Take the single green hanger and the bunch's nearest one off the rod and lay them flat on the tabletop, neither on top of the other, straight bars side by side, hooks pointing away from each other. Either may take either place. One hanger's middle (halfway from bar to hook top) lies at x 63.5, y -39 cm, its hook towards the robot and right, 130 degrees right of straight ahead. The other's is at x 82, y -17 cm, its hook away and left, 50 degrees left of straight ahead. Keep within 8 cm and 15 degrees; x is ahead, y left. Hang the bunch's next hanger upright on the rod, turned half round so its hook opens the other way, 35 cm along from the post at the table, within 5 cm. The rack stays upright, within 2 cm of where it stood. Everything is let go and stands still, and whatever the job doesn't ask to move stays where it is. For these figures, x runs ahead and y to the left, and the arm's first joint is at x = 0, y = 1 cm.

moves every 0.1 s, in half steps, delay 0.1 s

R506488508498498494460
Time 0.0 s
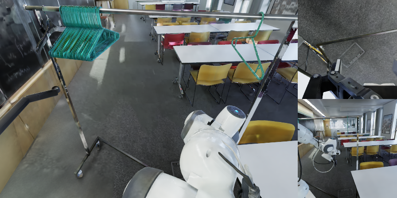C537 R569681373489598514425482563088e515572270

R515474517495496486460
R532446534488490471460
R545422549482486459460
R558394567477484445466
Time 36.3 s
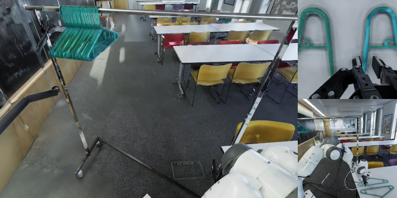C537 R668745353508600500493500600026e579610307

hold
R500478500
R500454500
R492418506500500502500
R481388511502498504500
R446380533505494510500
R411384553507490514500
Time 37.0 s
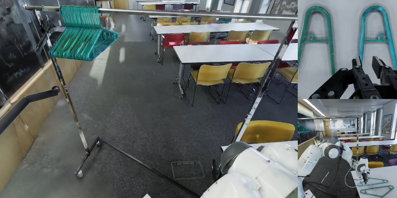C537 R668735354508600501492500600026e576605306

R376394573511486519500
R357402585513484523500
R349406589515484523500
R349406587515484523500
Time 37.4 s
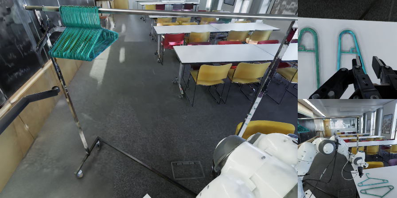C537 R652719366498600506484494599026e568596303

R351406585515484521500
R353404585515484521500
R353404583517484519500
R355404583519484519500
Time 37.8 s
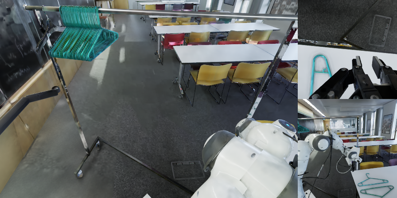C537 R630706381486598512476485596026e558588301

R355404583519484519500
R355404581519484519500
R355404581519484519500
R355404581521484519500
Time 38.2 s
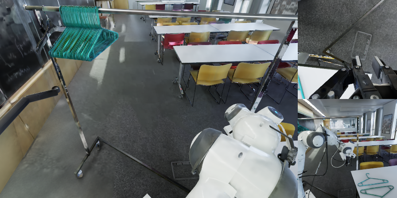C537 R607691394475595519469474591026e549583299

R357404581521484519500
R357404581521484519500
R356402579521484519500
R357400581523482519500
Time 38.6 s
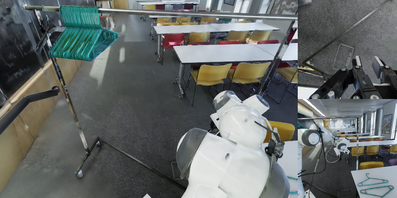C537 R585678406464590525463462585026e542579298

R358398580523482519500
R359396582525484521500
R361392584525484521500
R361392584525484523500
